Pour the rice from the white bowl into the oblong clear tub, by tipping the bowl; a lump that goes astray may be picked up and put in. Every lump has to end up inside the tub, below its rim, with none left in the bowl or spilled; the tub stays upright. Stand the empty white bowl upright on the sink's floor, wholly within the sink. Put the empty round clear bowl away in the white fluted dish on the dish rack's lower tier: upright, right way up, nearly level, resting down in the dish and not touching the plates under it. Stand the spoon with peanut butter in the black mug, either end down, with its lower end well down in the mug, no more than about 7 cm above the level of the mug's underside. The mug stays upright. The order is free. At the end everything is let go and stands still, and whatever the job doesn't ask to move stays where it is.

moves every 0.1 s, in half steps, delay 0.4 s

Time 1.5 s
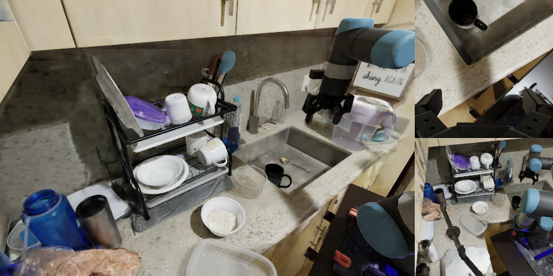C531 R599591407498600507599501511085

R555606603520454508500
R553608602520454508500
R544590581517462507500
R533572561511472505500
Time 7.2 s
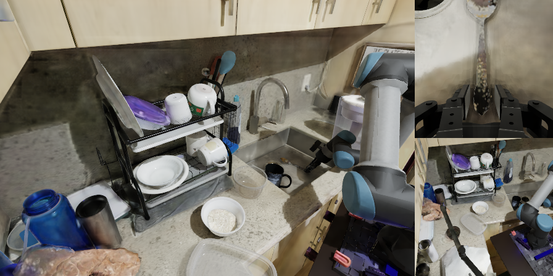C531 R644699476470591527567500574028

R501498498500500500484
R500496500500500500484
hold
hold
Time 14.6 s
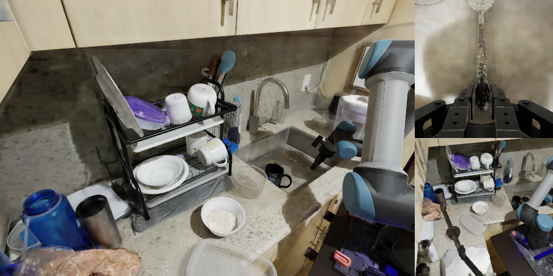C531 R648687472478596519567501574016

R452392476463568543490
R448394474459566542490
R440402471455564540490
R437406470454562539490
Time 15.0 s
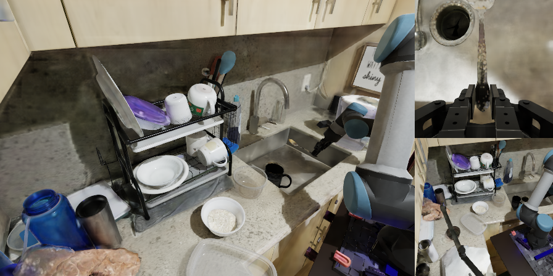C531 R642663469465592515584524550016

R429414467449558540490
R426418465445558538490
R421426461442554537490
R417432459440552536490
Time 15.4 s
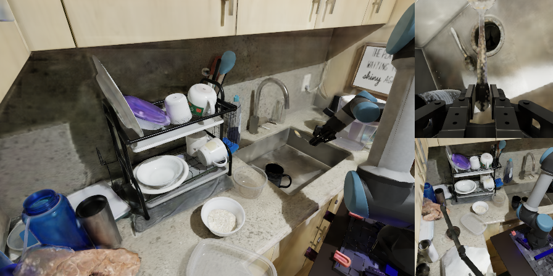C531 R631644464446584510584554503016

R409442454435548536490
R405450452434546535490
R398460447430542534490
R397466447429538531490
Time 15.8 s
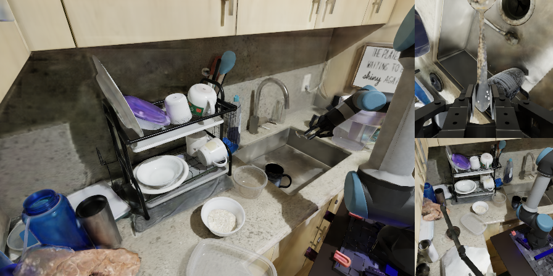C531 R618629457430571505562564454016

R389476444425534530490
R387482443423530529490
R408492451436524523490
R429498462451516519490
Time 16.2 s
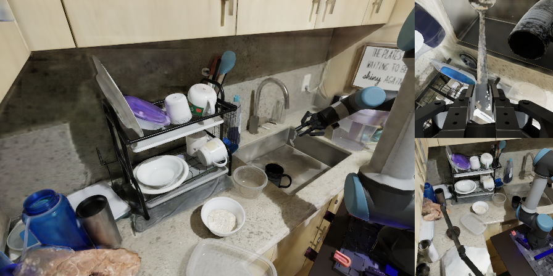C531 R600620448417555500530545416016

R465504481475508509490
R482504491488502504490
R499504497
R499504497
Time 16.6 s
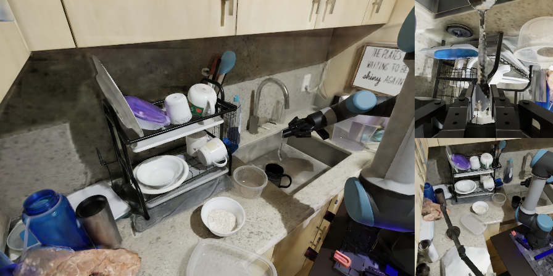C531 R582617439408539495508508401016

hold
hold
hold
hold
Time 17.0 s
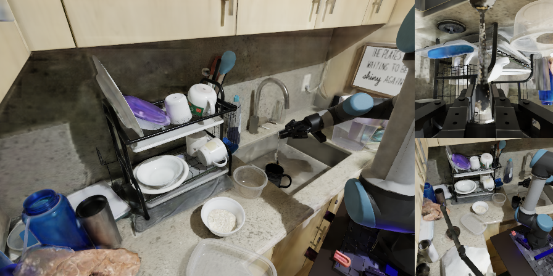C531 R578617437407537494506500400016

hold
R500524500
R501546498
R501590498
R501616498
R500638500
R501638498
R501618498
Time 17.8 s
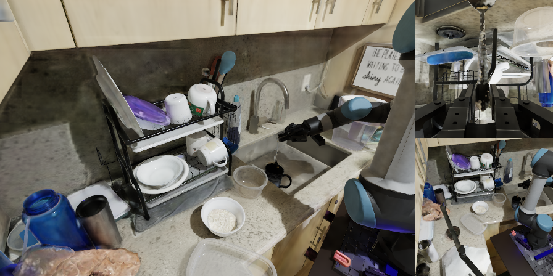C531 R578623437407536494506500400016

R501596498
R500560500
R501542498
R502516501
